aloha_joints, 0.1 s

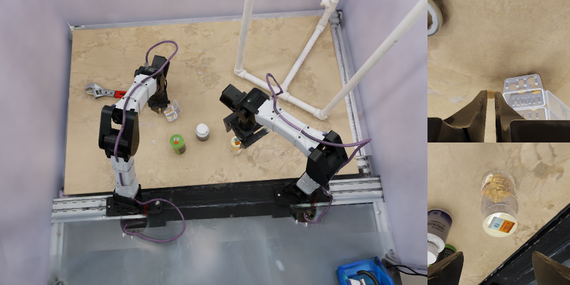R joints 43 94 80 -76 1 101, 194 -75 139, 0 -1 -100, -85 -53 1, 68. L joints -17 117 86 -54 -8 -25, 357 204 32, 11 11 -99, 15 -98 -9, 9. Camera -123 19 1215, 27 -1 -96, -6 -100 -1
[-0.302, 2.047, 1.503, -0.939, -0.144, -0.441, 0.10, 0.759, 1.642, 1.398, -1.324, 0.012, 1.768, 0.78]

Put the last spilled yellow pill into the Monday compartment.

[-0.337, 1.977, 1.474, -0.873, -0.103, -0.463, 0.05, 0.759, 1.642, 1.398, -1.324, 0.012, 1.768, 0.78]
